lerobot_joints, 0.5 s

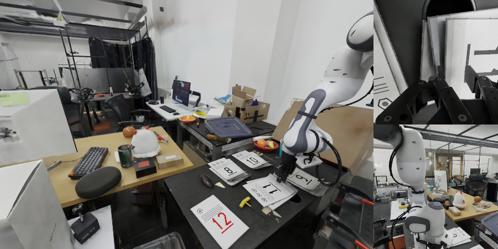R joints -38 51 6 -129 -1 179 -16, 412 -217 48, 4 10 -99, 32 94 10, 35. Camera 241 588 615, 72 -60 -36, -64 -77 0
{"j1.pos": -38.3, "j2.pos": 51.3, "j3.pos": 6.5, "j4.pos": -128.5, "j5.pos": -0.7, "j6.pos": 178.8, "j7.pos": -16.5, "grip.pos": 41}

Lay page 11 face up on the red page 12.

{"j1.pos": -36.6, "j2.pos": 54.8, "j3.pos": 5.2, "j4.pos": -125.6, "j5.pos": -0.6, "j6.pos": 179.6, "j7.pos": -16.0, "grip.pos": 40}
